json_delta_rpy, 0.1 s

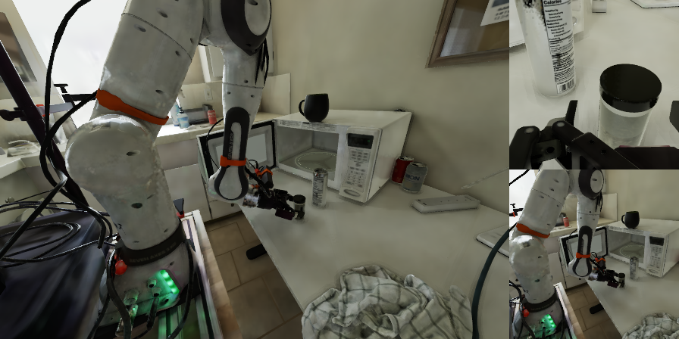R 452 47 51, 84 -42 -33, -44 -90 1, 89. Camera 93 -385 468, 36 84 -42, 90 -43 -9

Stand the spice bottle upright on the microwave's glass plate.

{"arm": {"rotation": {"roll": -0.3, "pitch": 0.0, "yaw": 0.0}, "grip": 0.55}}
